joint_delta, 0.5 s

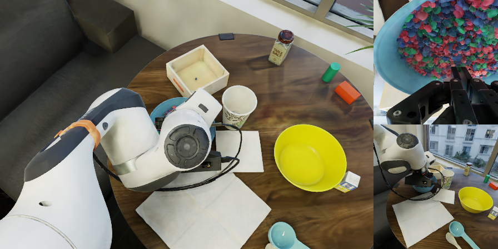R joints -12 8 28 -126 42 162 -68, 634 191 52, 42 40 -81, -71 71 -1, 8. Camera 353 -57 742, 35 29 -89, 65 -76 1

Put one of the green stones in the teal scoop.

R496476504496517494491492
